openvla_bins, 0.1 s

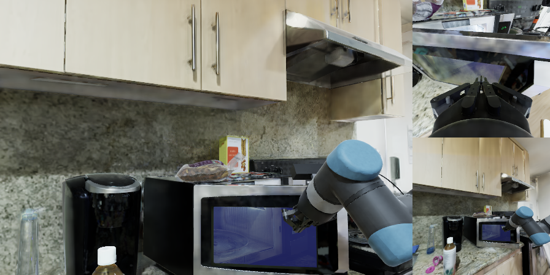R 225 215 705, -8 62 78, 99 0 11, 1. Camera 373, -1 -100 6

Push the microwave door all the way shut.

129 128 132 128 126 128 0
